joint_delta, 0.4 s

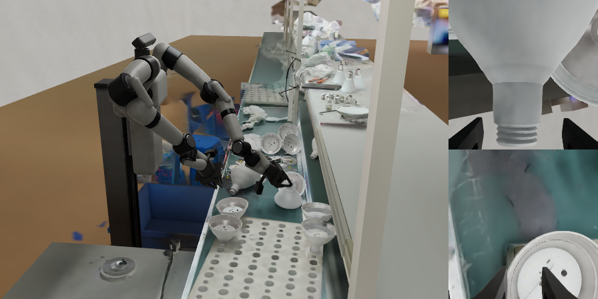R joints -56 86 -93 -124 11 6 -11, 305 -201 163, 38 43 -82, 93 -18 33, 22. L joints -59 -13 -108 -44 -57 21 -63, 570 -12 110, 71 40 -58, -36 91 19, 50. Camera 482 -1755 879, -9 93 -34, 100 10 0

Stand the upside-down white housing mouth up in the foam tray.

R486454552544447413451501 L547467523600475460541457
